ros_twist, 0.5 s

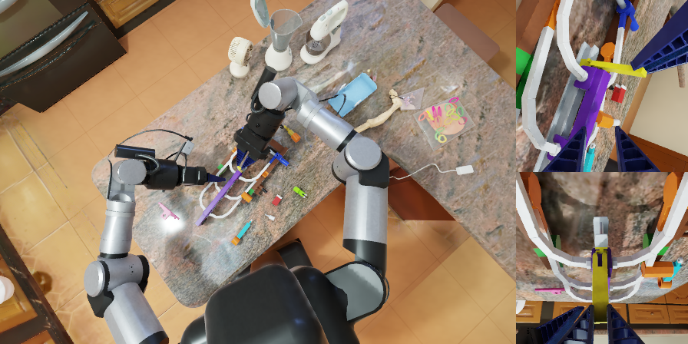R 397 -107 111, -29 57 -77, -89 -45 0, 13. L 386 -29 106, -29 -75 -59, -30 -52 80, 27. Camera 223 -84 960, 15 -7 -99, -43 -90 0

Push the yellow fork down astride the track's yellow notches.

right_twist: {linear: {x: -0.001, y: 0.000, z: -0.008}, angular: {x: 0.00, y: 0.00, z: 0.00}}
right_gripper: {position: 0.000}
left_twist: {linear: {x: 0.000, y: 0.000, z: 0.000}, angular: {x: 0.00, y: 0.00, z: 0.00}}
left_gripper: {position: 0.027}
